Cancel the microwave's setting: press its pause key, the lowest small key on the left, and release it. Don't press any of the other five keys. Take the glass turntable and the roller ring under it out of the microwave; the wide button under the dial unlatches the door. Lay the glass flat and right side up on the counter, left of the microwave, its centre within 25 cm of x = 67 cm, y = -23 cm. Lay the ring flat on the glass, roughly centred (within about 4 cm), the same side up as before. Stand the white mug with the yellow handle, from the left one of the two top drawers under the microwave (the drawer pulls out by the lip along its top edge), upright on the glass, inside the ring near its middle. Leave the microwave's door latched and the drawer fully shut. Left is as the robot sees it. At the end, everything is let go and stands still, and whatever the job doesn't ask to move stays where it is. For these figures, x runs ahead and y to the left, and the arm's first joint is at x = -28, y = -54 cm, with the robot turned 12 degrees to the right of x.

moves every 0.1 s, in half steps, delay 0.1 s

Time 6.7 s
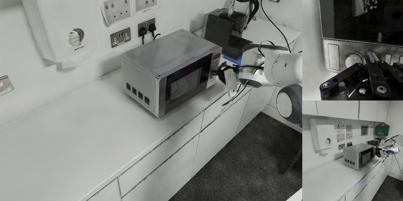C542 R580688516441541569472409530000e612608370

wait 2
R517504479498500501500
R535506460
R544532455496498501500
R544552455
R534570466497496503500
R523582479
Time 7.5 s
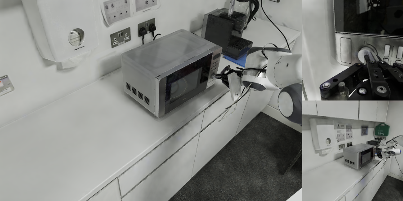C542 R586694513442543569471410532000e613608370

R514582490
R500574506
R487562522
R475536536
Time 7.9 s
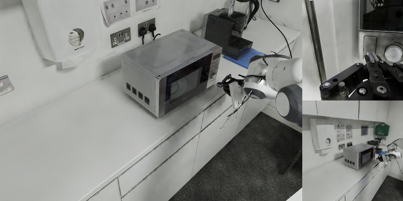C542 R589706512442544569471410533000e614612374

R466518542
R468506536
R470500533
R474500528
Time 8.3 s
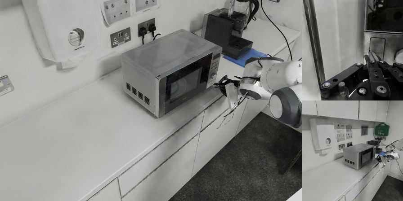C542 R586710516441543568471410531000e613617378

R478500525
R484502517
R486504516
R480502518
